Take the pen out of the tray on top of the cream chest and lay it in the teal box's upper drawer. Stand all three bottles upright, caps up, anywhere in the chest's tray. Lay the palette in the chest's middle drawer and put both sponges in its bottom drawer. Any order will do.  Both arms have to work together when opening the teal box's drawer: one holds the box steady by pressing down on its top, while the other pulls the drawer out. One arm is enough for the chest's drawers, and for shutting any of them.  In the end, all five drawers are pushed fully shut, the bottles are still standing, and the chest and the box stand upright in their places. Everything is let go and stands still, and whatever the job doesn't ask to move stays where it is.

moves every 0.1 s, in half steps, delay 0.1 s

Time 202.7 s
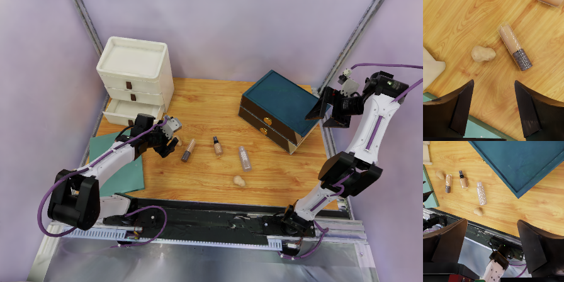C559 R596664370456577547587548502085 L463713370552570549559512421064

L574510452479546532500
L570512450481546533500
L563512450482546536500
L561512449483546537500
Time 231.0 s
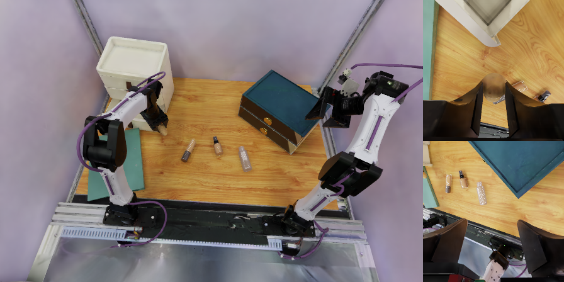C559 R596664370456577547587548502085 L446714392497596527579486559029

L441450550542520501490
L437450550543522504490
L432444561549526508490
L433442574555530511490
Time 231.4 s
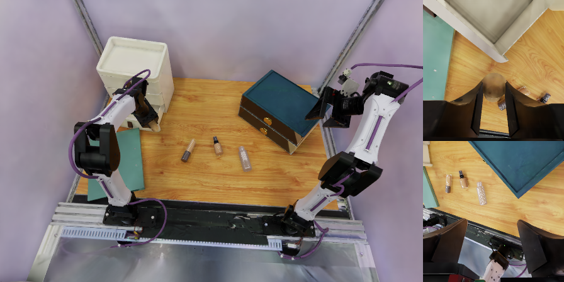C559 R596664370456577547587548502085 L437711395499592539582479553029

L450450577557538515490
L462454580557540518490
L474456585558542521490
L479454589561544523490
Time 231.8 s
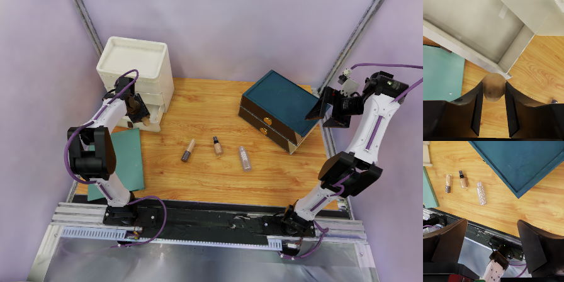C559 R596664370456577547587548502085 L429709402500584554589475538029

L482450591562544526490
L483448589562542526490
L485446590563540528490
L485448590563538531490
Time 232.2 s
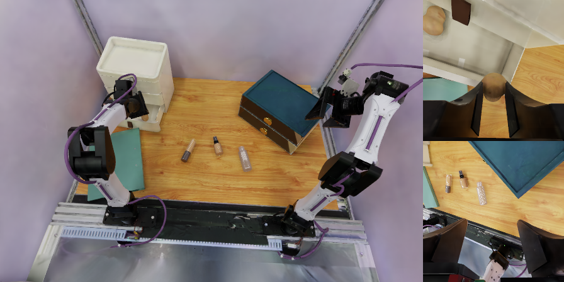C559 R596664370456577547587548502085 L428709410504572569596478517029

L486460581562536533490
L486472574561536535490
L489490562558534535490
L490500553557532537490
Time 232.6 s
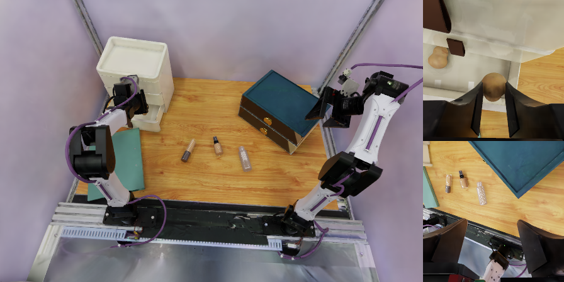C559 R596664370456577547587548502085 L427708417508557581599488498029

L492488545548526529490
L493468541541518522490
L492474542529512514490
L492492538519508507490
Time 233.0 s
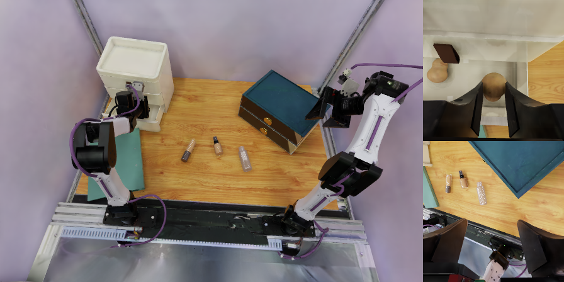C559 R596664370456577547587548502085 L427713419512548587599499487029

L492516531508506505490
L493526526504504505490
L492512528507504504490
L492498531511504505490
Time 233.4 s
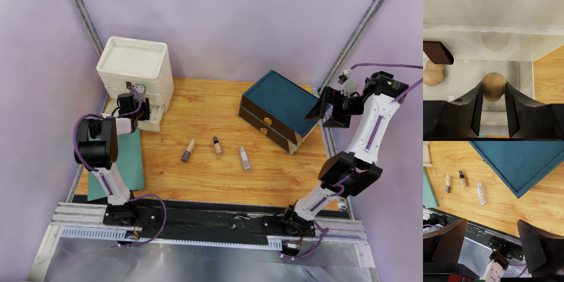C559 R596664370456577547587548502085 L427720420512551585599499486029

L490486534514504504490
L492482535514504504490
L493486533512504503490
L491490532512504503490
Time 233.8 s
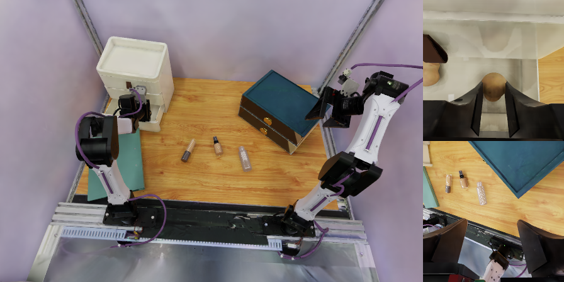C559 R596664370456577547587548502085 L427723420513552584599499486029

L493490529511504502490
L493492526509504504490
L494492525508504503490
L492492523508504503490
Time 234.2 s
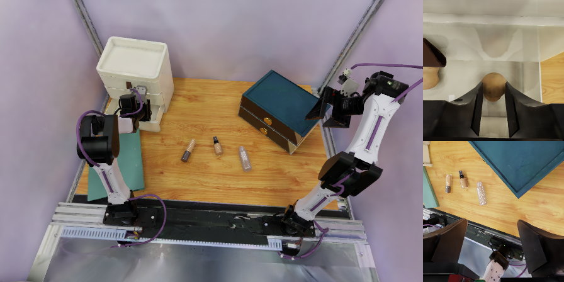C559 R596664370456577547587548502085 L427724422513552584599500485029

L493492522508504503490
L493490519508504503490
L493490519508504503490
L493490519508504503490
L493490519509504501490
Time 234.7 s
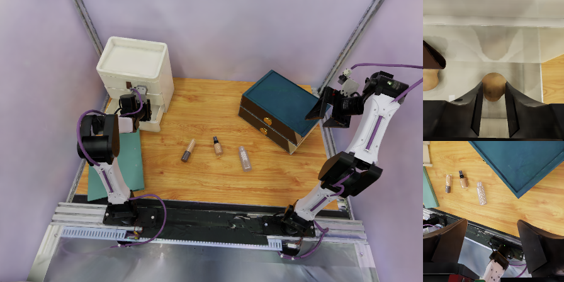C559 R596664370456577547587548502085 L427724422513552584599500485029

L494488517509502501490
L495486516509502501490
L497486512506500502490
L498486511506500502490
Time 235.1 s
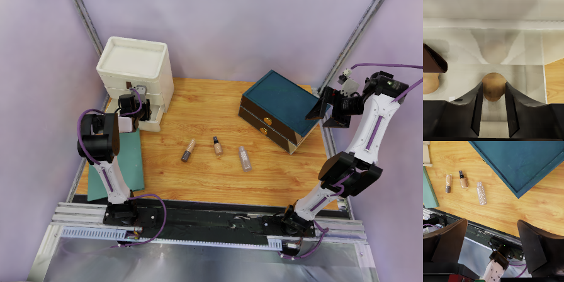C559 R596664370456577547587548502085 L426725423514551585599500484029

L500486507
L501488506
L500490504
L501492503
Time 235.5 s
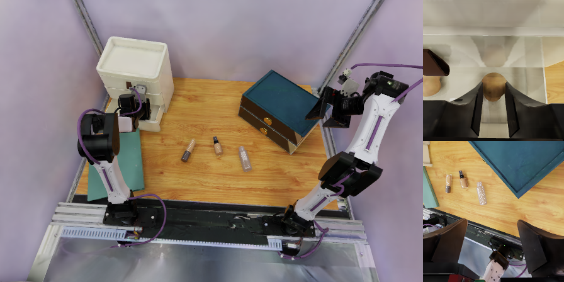C559 R596664370456577547587548502085 L426724424514550586599501484029

L501494503
L500494500
L500494500
L500496500
L500496500
L500496500
L500496500
L500496500
L500496500
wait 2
L500496500500500500514
L500496500500500500513
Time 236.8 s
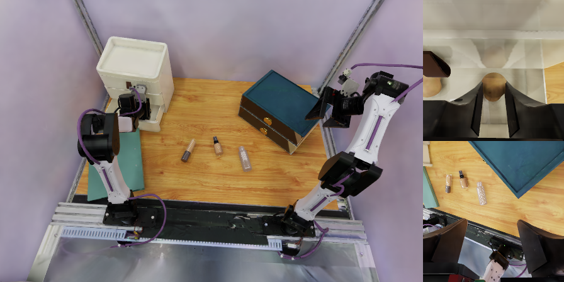C559 R596664370456577547587548502085 L426724424514549586599501484030

L500496500500500500511
hold
hold
hold
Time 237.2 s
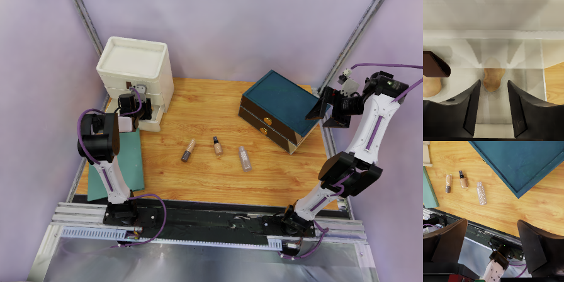C559 R596664370456577547587548502085 L426724424514549586599501484041

hold
L498472492504500500500
L498446484511500502500
L497426475516500501500
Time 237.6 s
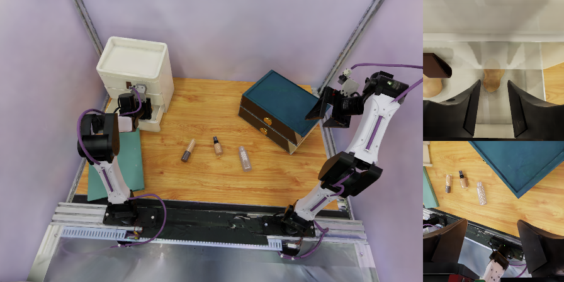C559 R596664370456577547587548502085 L426721425514548587599501484041

L496424466516498501500
L497468467
L496506476
L496536481491498499500
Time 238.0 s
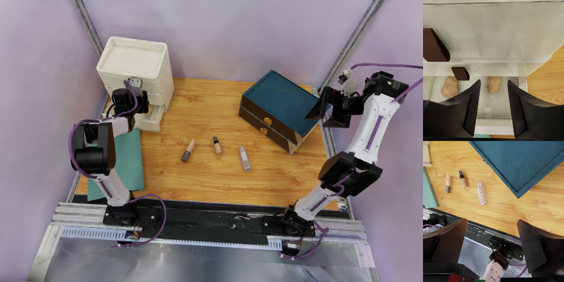C559 R596664370456577547587548502085 L426705423513537592599504484041

L496548481488500500500
L497548482488500500500
L497540486490500501500
L495528492493500500500
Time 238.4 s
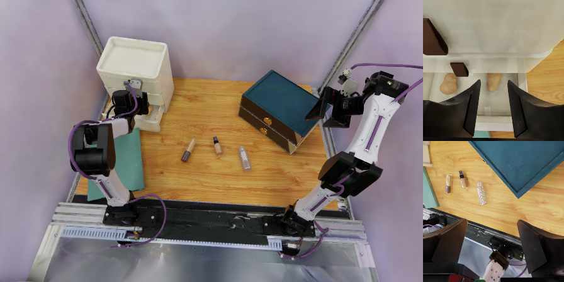C559 R596664370456577547587548502085 L426707421513539591599504484041

L497520498
L497518498
L501514498
L501508498
